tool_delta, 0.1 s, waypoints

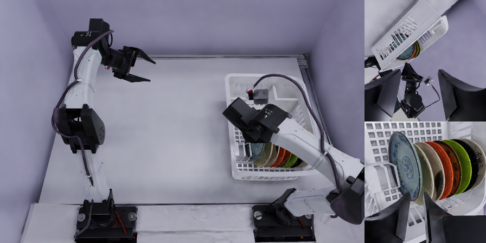R 264 766 393, 38 73 56, 92 -36 -15, 22. L -117 683 594, 68 69 24, 31 -57 76, 56. Camera 968, 0 87 50, 100 0 0

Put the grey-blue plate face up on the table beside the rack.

R494500535502501501499 L501500500500500500499
